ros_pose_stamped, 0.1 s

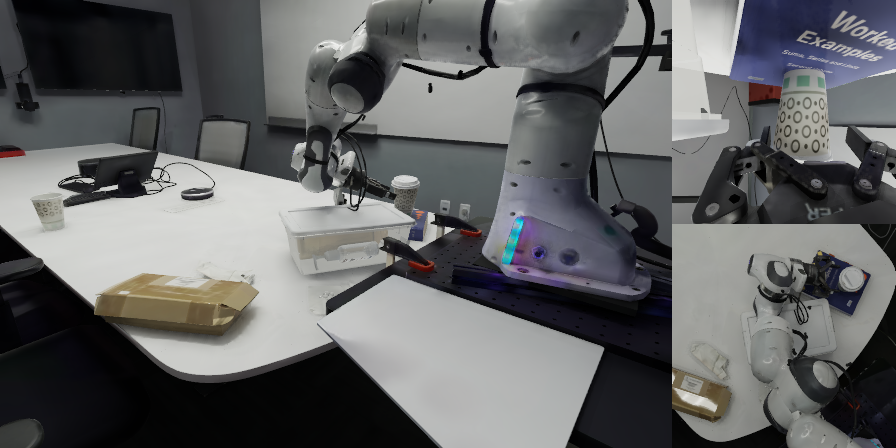R 495 -386 124, -65 -65 -39, 71 -71 0, 88. Camera -113 623 431, 61 -72 -33, -76 -64 0
pose: {position: {x: 0.4949, y: -0.3860, z: 0.1245}, orientation: {x: 0.768, y: 0.320, z: -0.513, w: 0.211}}
gripper: {position: 0.0882}

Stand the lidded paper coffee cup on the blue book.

pose: {position: {x: 0.5308, y: -0.3483, z: 0.1423}, orientation: {x: 0.768, y: 0.323, z: -0.512, w: 0.211}}
gripper: {position: 0.0881}
